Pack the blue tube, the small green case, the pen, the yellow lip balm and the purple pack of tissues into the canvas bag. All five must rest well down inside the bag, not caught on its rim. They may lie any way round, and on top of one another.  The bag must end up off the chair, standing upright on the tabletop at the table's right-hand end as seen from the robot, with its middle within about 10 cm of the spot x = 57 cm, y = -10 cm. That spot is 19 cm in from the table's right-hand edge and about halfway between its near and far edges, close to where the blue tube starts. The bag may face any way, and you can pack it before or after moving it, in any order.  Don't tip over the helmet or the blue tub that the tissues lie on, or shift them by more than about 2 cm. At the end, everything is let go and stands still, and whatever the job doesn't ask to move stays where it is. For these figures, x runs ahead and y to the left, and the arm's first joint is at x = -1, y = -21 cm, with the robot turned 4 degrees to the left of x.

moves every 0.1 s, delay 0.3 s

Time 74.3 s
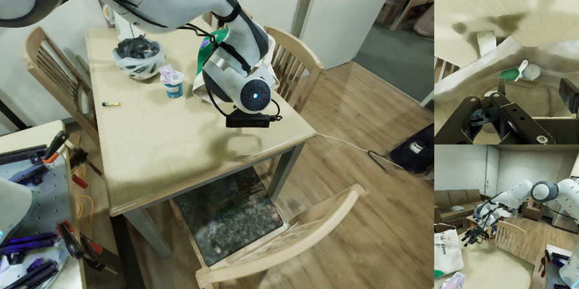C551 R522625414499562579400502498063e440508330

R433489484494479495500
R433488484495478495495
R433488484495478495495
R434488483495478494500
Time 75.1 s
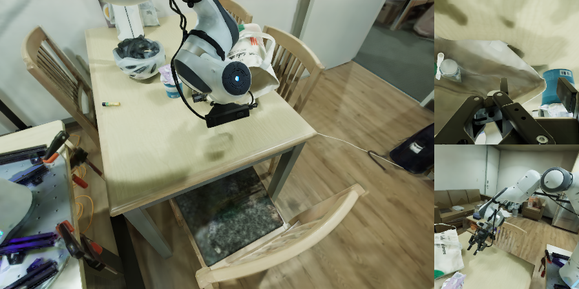C551 R491624409477569568407506463058e432494330

R436487482496478495500
R436487483496479495500
R437488483496478494500
R437488484496478494500
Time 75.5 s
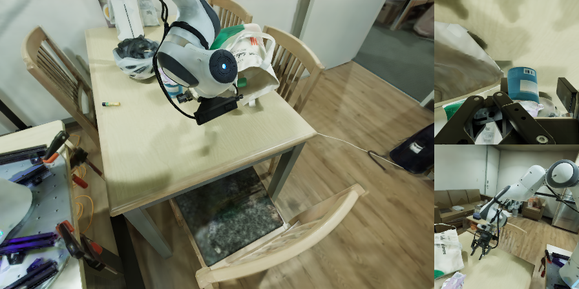C551 R476623407468573561416507447058e426488330

R438488484496478494500
R438490488497478494495
R439491490497477493495e475478493
R440495495497477493500e478482496
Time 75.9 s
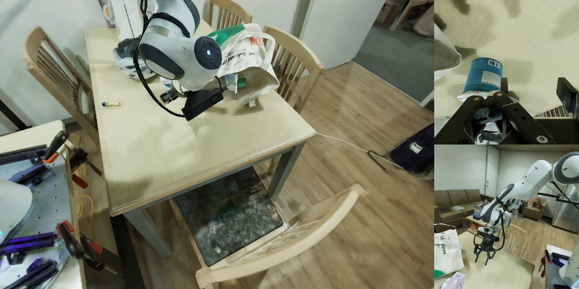C551 R460622405460576551427507432058e420482331

R443498498497477492500
R447501504497478492500
R450504508497478492500
R452505511497479492500
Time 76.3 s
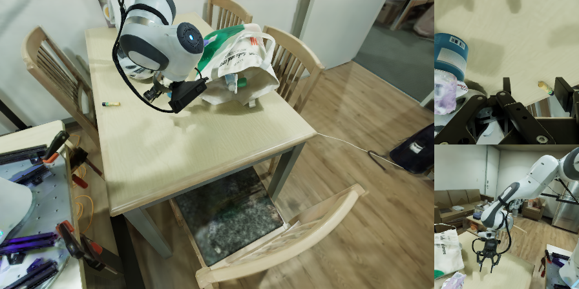C551 R442621406452579539444506417053e415479332

R453507514497479492500
R454509515496480492500
R456511517496480493500
R457513519497480493500
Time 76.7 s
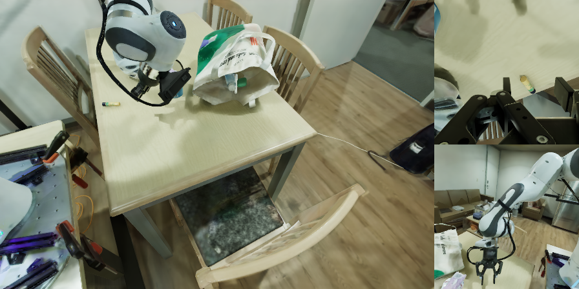C551 R430622410449581528459506409053e411478336

R459514522497480494500
R460514524498481494500
R462518523498482494495
R465521520499484495495
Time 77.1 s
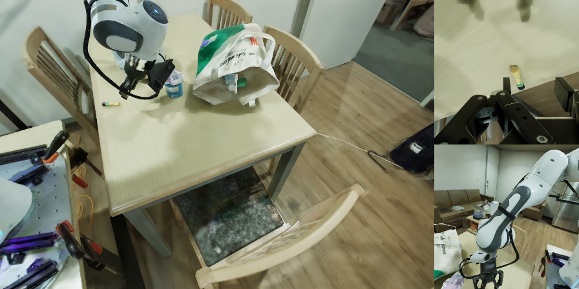C551 R416625415448584514478503403053e407479341

R470522517499486495500
R475520514499489496500
R485514511500492497500
R489513508501495497500
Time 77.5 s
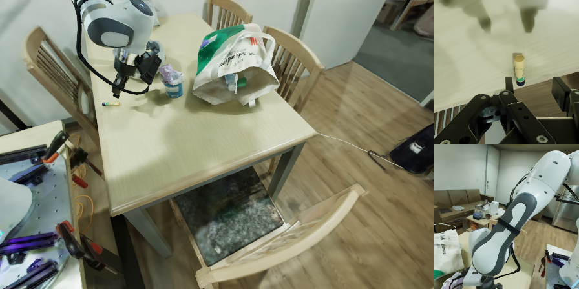C551 R403630421450587502495500400048e404483349

R492512506502496497500
R492513504502497497500
R491512504502497498500e506507503
R491510504502497498500e506507503
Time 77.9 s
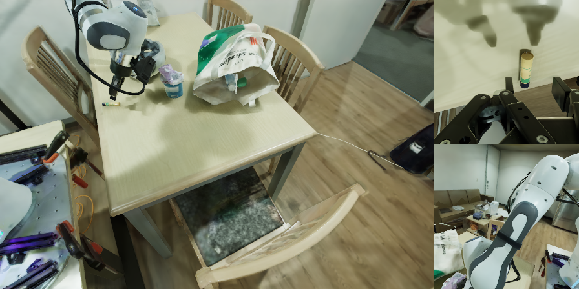C551 R399634423451587499499499400048e403486353

R491509504502497498500
R492508504502497498500
R492508504502497499500
R494505505502498499500
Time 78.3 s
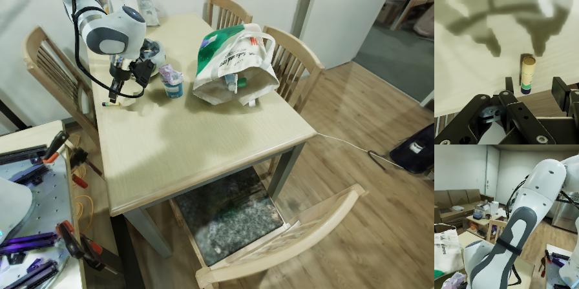C551 R397637423452587499500499400048e404488354

R495503505502498499500
R497501505502498499500
R497499505502498498500
R497499504502498498500
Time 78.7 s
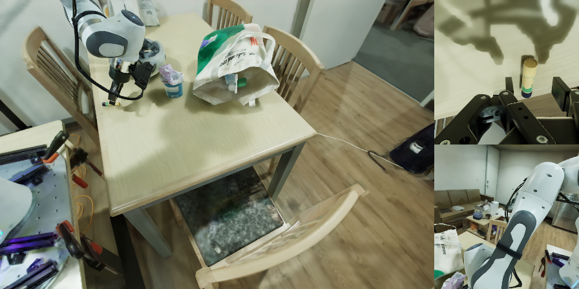C551 R396640423451587498500498400048e404489355

R497499503
R498499501
hold
R500500497
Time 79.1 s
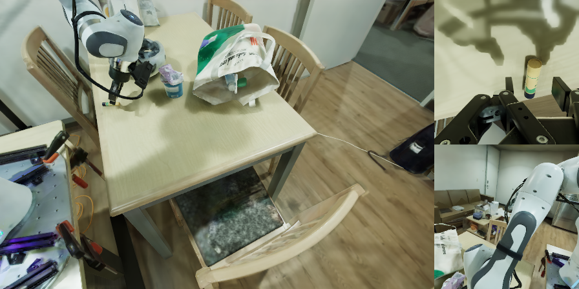C551 R396640424452588499501499400048e405490355

R500500497
R499500497
R499500498
hold
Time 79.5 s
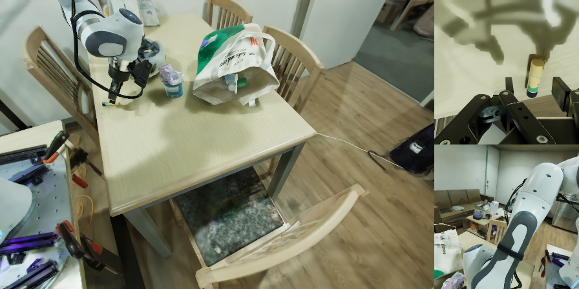C551 R395640425453588499502500400048e405490355

hold
hold
hold
R495503498
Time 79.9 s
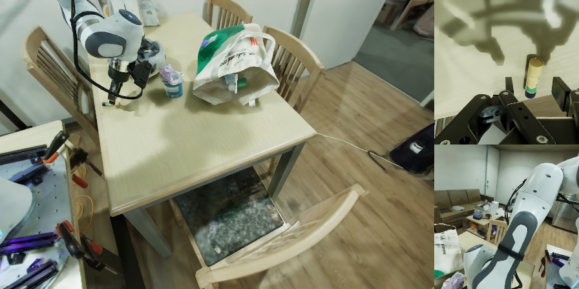C551 R395640424453588499502500400048e405490355

R491507497500499500500
R488510496
R491509497
R492509498
R493509499
R493509500
R492509500
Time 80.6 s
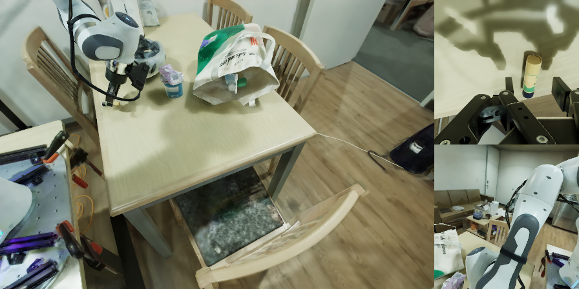C551 R392642422453588499502500400048e405490355

R491509500
R492508500
R494506501
R496504502
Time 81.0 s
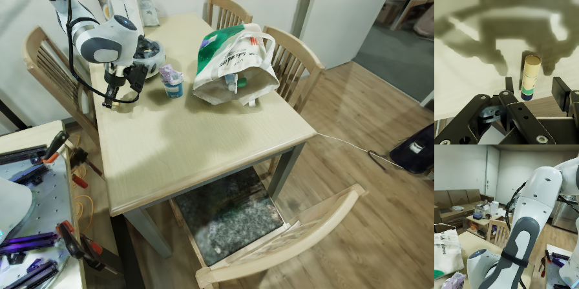C551 R391644422453588498503500400048e405491356

R497503502
R498503502
R498502502500500500460
R499502502500499500460
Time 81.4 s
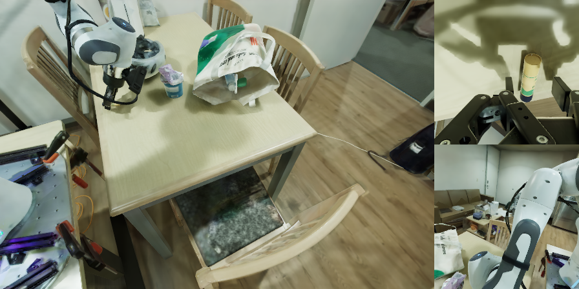C551 R390645421453588498503500400048e405491356

R500502502500499500460
R502501502500499500464
R503501502501500500473
R502500502501500501481
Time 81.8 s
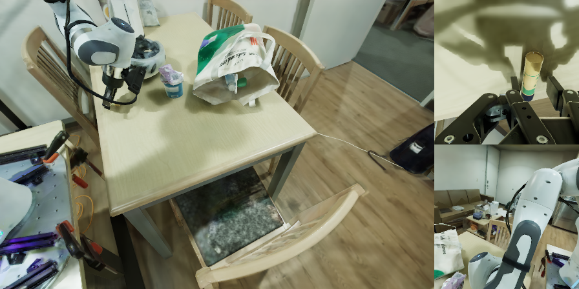C551 R389645422453588498503499400032e405492357

R501500501500499501485
R501500501500499501485
R500500500500499501485
hold
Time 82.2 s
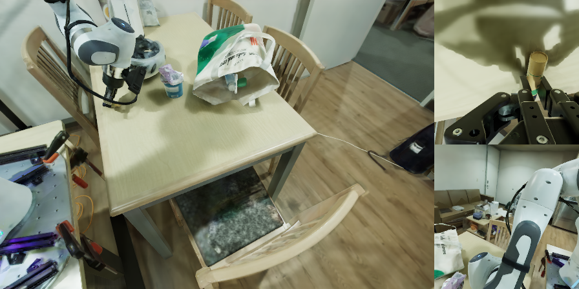C551 R389645422453588499503500400015e404492357

R499500498
R499500498
R499500498
hold
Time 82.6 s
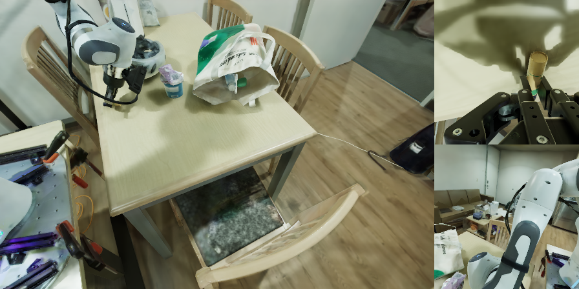C551 R389645422453588499503500400015e405492357

hold
hold
hold
hold
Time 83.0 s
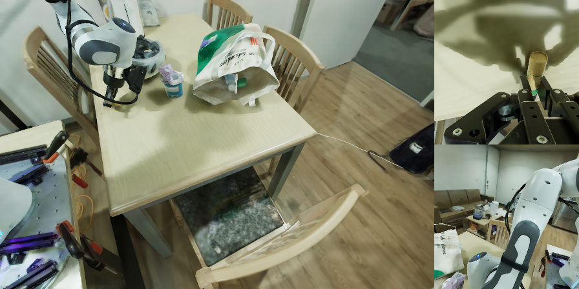C551 R389645422453588498504500400015e405492357

hold
R504481499
R508461498
R522457494501506500490
R534457491502512500490
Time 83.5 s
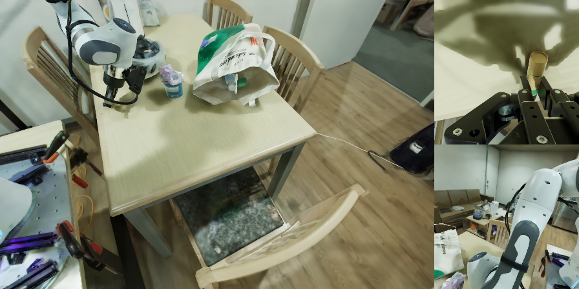C551 R389645422452588498504500400015e405492357

R540463485502516501490
R542472480502518502490
R542478479503517502490
R540481481503517502490
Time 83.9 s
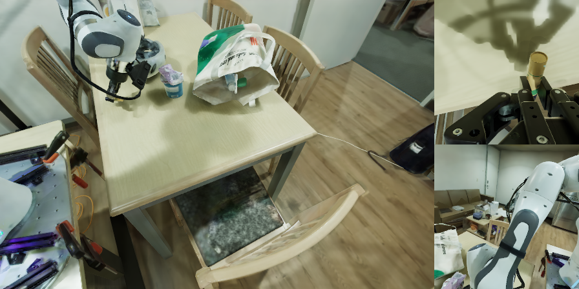C551 R396638422451587502498501400015e406488352

R539482483503517501490
R539481484503517501490
R540481484503516501490
R541481484503516501490
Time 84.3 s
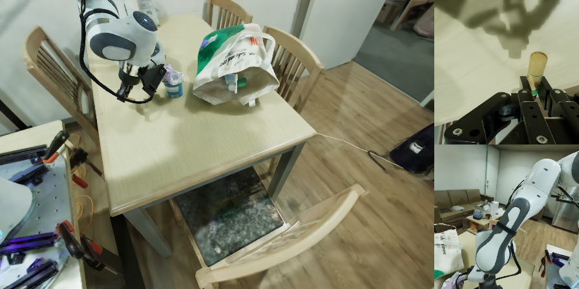C551 R410634417450586513480503402015e410484345

R542481484503517501490
R542481484503517501490
R541481484503517501490
R541481484503516502490
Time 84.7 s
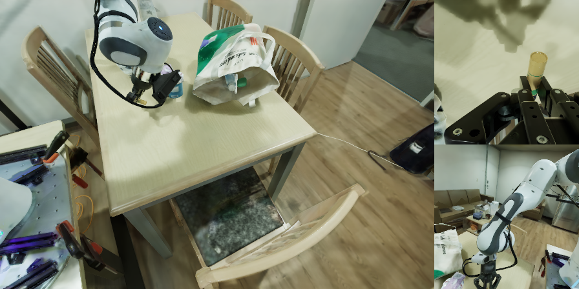C551 R426632413452584525461505408015e415483339

R541481485503516502490e506491477
R543481487503516502490
R544481489503517502490
R544481491503517502490
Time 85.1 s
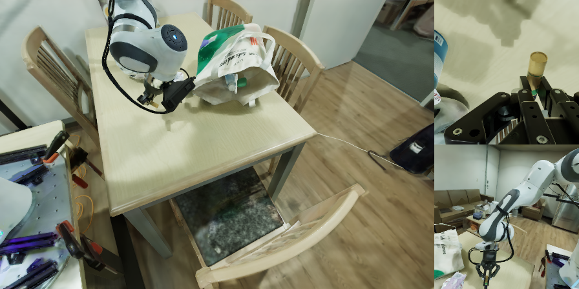C551 R438630408455582534448507415015e418482334

R544482492503518502490
R544483492503518502490
R544483491503518503490
R545484491503518503490
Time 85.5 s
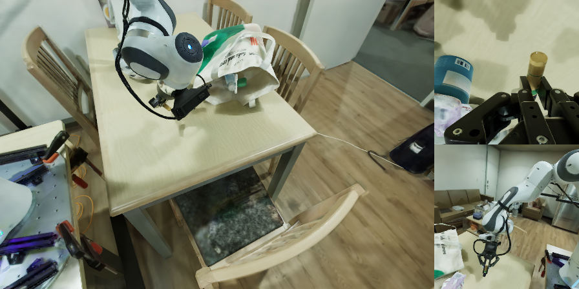C551 R452627403460581543435508424015e422482328

R547485492502518504490
R547487493502519504490
R548490497502519504490
R548493500503519504490
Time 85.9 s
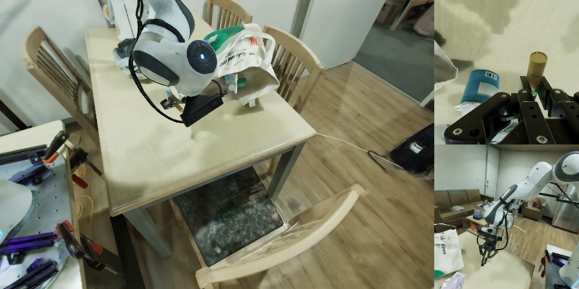C551 R465624399466578552423509436015e424482324

R549495502503519504490
R550498506503519504490
R551500510503519504490
R551501513503519504490
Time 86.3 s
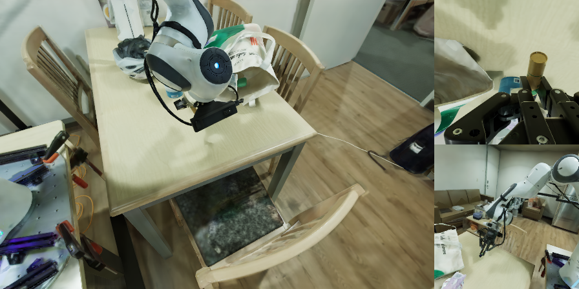C551 R479621396474576560413509451015e427484321

R551503516502520504490
R552505517502520504490
R553507518502520503490
R554508518502520503490
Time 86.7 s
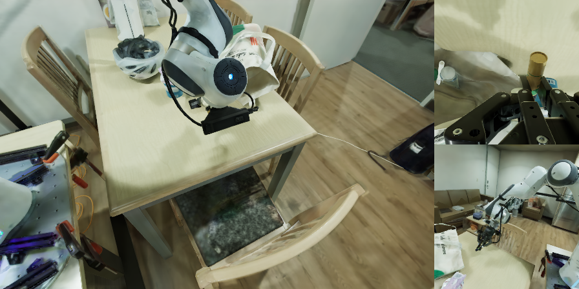C551 R495621397483572567405507469015e432489320

R555508518502520503490
R555508519501520503490
R555508520501520503490
R554507522501520503490
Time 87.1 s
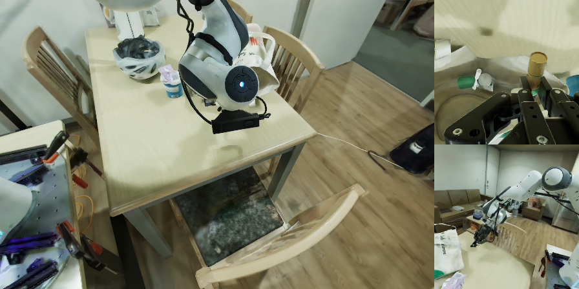C551 R507623401492570571402505483015e436495321

R553507522502520502490
R551507527502520502490
R548507531502521502490
R540506539506512496490
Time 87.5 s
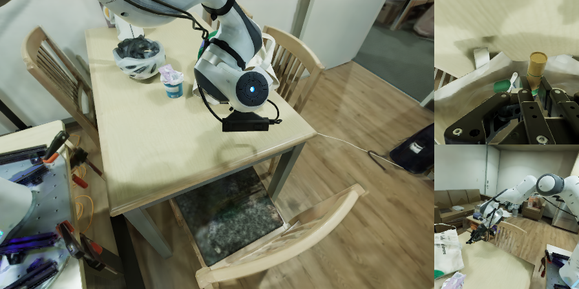C551 R522625404502568573400502500015e440503323

R532504546509503489490
R523503550511497485490
R518503550512494482490
R513504550512496485490
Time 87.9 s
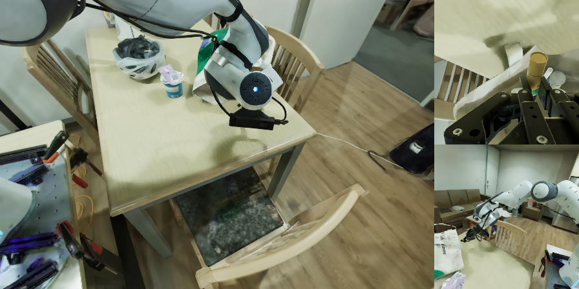C551 R533626412512565575401503513015e443512327

R510503550513499489490
R509502542511501493490
R507502542511502495490
R507502541510503496490
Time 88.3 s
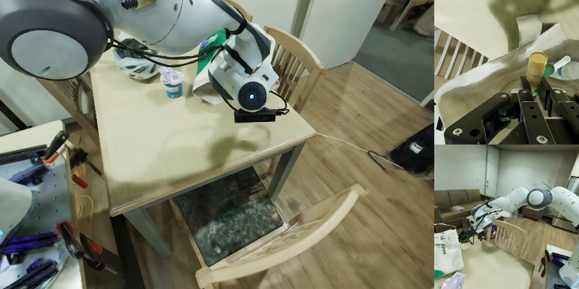C551 R535628427514554583401516507015e445523329

R505501540510502496490
R504501531507502497490
R503500527506502498490
R504499524506502498490
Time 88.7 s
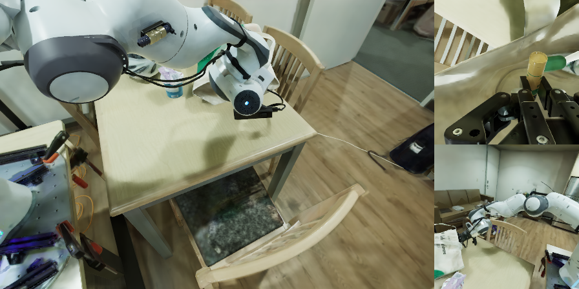C551 R536629439517543589402520509015e445534332

R503497523506501498490
R502498521505501498490
R502498519504501498490
R501499517504501499490
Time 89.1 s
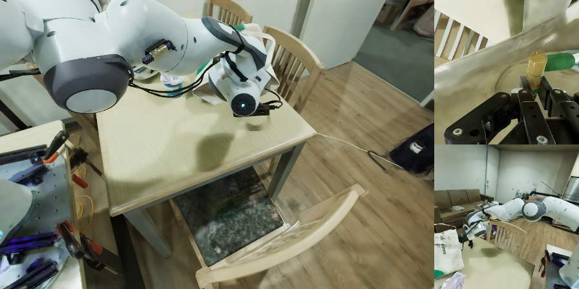C551 R536630445518538591403521510015e444541335

R501498516504501499490
R501498516504501499490
R501498515503501499490
R500498513
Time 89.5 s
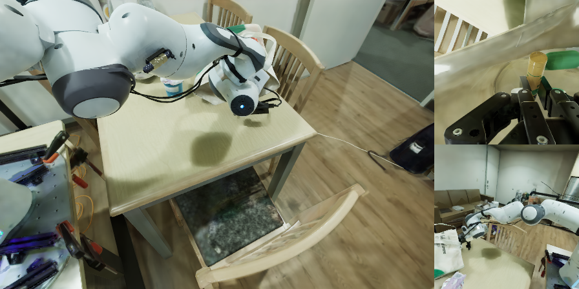C551 R536630449518535592403522511015e443545337

R500498510
R500498508501501500520
R500497506501501500520
R500497505501501500520
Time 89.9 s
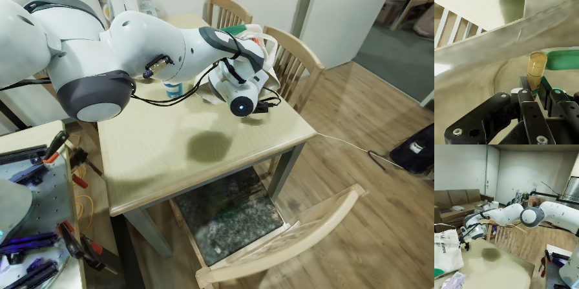C551 R536630452519532593403523511015e442549338

R499497505501501501512
R499497505
R499499504
R499500502
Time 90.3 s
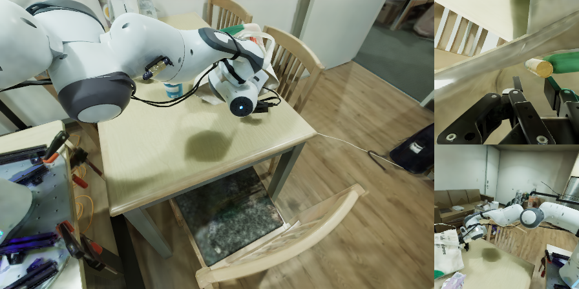C551 R537630452519532593403523512033e441550339

hold
hold
R501501498
hold
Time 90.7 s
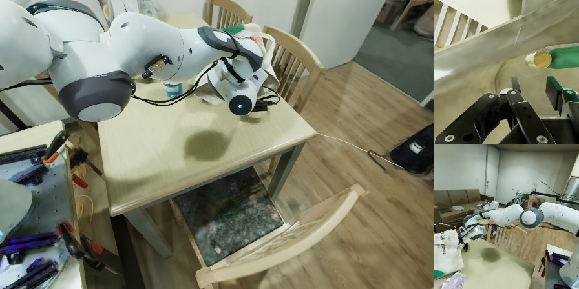C551 R536630454519531593403522512035e441550339

hold
hold
hold
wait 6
R500498485498501503500
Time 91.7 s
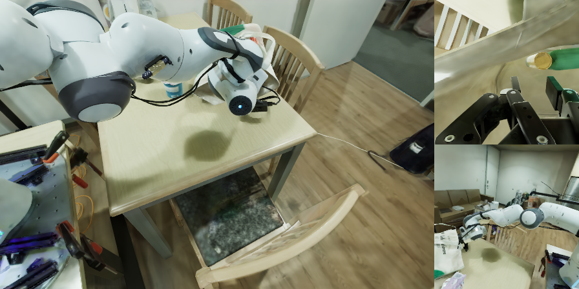C551 R537630453520531593403522513035e442549339

R500497471496502506500
R499495458495502508500
R496490450494502510500
R492488446493502511500
R488488446493501511500
R481488447489501511500
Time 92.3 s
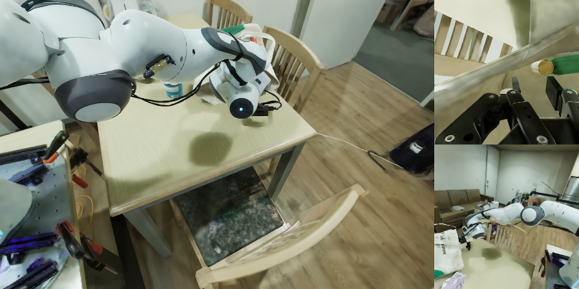C551 R539631446521534592403518516035e443546336

R476489448486501511500
R472489449484501511500
R464487452482500511500
R459486453480500511500
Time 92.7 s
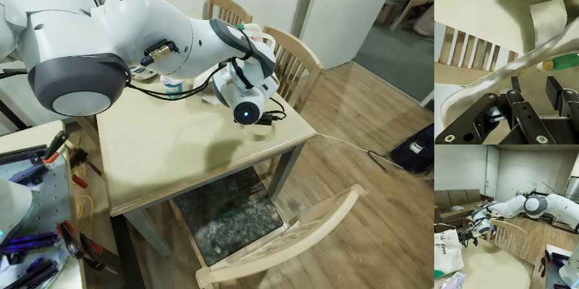C551 R540629431522541589402509520035e447533327

R449484462483493508509
R441482471487487505509
R438482478491483502507
R435482485493480502508
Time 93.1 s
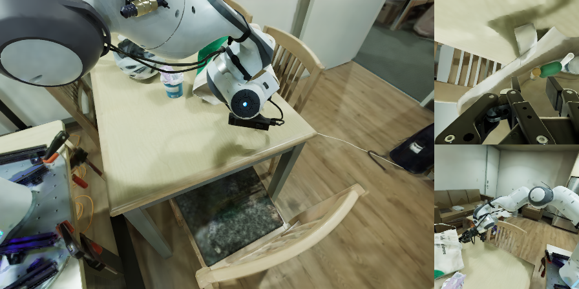C551 R535627419520555581403502522036e446519324

R433482489495479502508
R434481491496479501506
R434480493496480501508
R435480494496479500508
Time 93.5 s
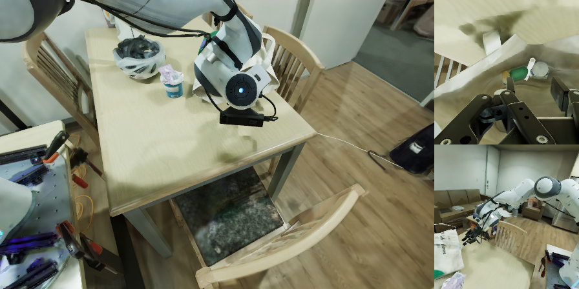C551 R522624414509563578400502509049e442506323

R435479494497479500508
R436479498497478499509
R436479501497478499509
R437480504497477498507
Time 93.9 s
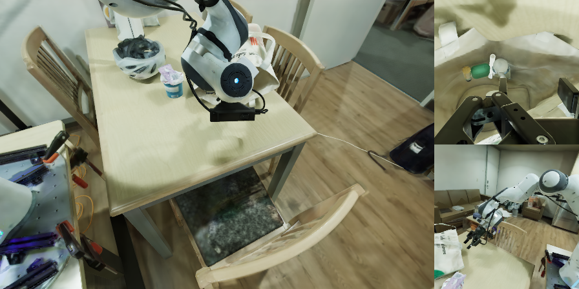C551 R507620413495565576400501493060e437498322

R439480509497477498509
R441480513497477498509
R443481515497478499507
R445483519496479499508
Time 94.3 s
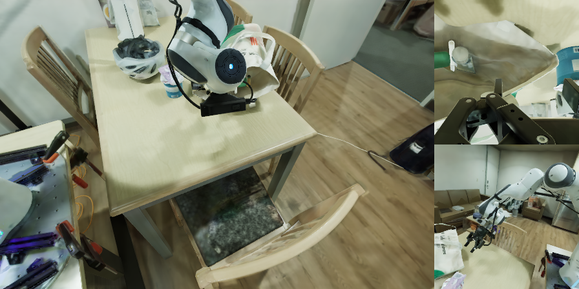C551 R492616415482567572403500475070e433491322

R447486521496479499508
R451488521496480500507
R463491515497484500500
R472497513498489500500
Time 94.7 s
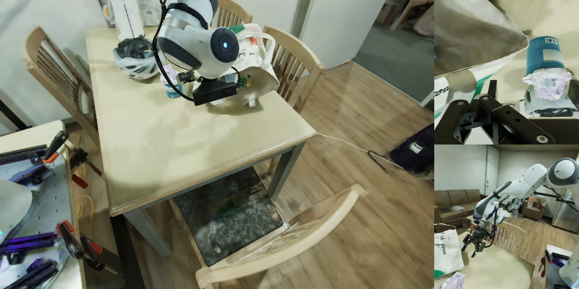C551 R479612421469569566410501457083e429488325

R479502512499493500500
R482505511499495501500
R484507511499496501500
R486508511499496500500
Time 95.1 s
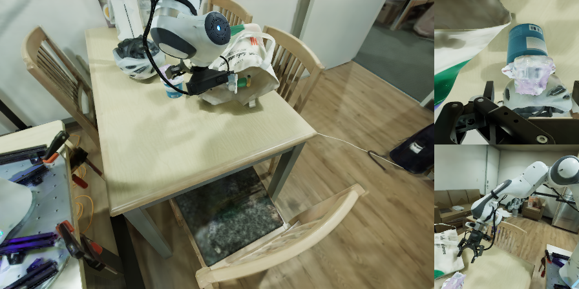C551 R468611427462571560416500446087e426487329

R488508511500497500500
R490507512
R491507512
R492506513
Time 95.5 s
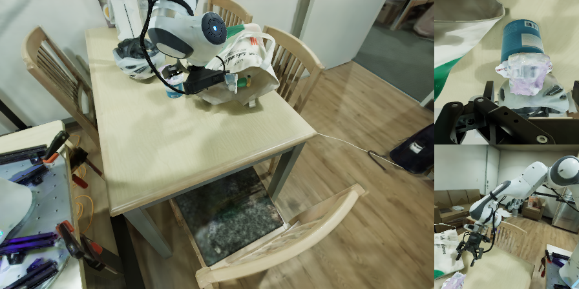C551 R465613429460571558417499444087e426488330

R492505514
R494503512
R495501511
R497500510
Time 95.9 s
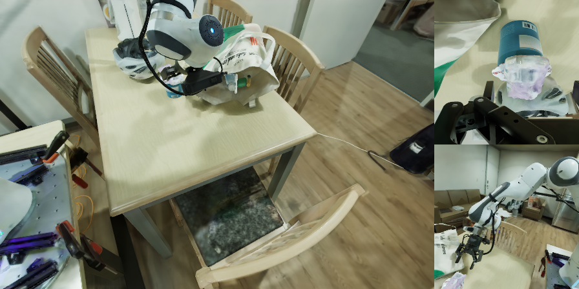C551 R463615430460571558417499444087e427489331

R497499509
R497499509
R497500508
R498501505
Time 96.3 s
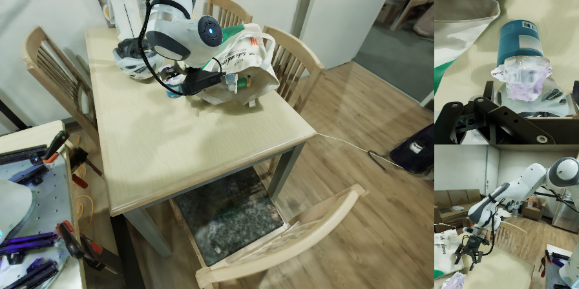C551 R462616431460571558417499444087e427489332

R499501502
hold
hold
hold
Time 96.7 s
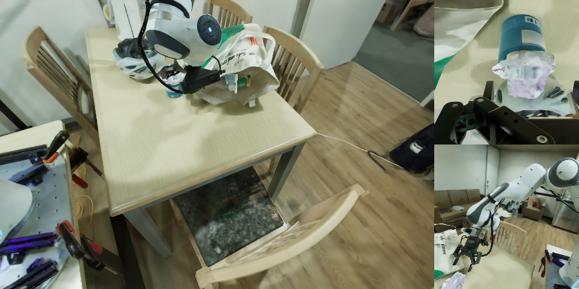C551 R462616433459571558418499443087e427490333

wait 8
R496505503500498500500
R492509507
R492509507
R491511511500497500500
R492512512
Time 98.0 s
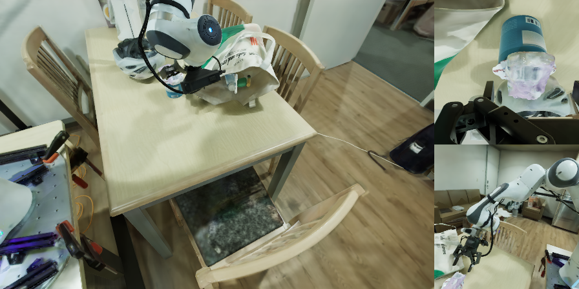C551 R462616433459571558418500443087e427490333

R492512513
R494509511
R495508510500499499500
R496508510
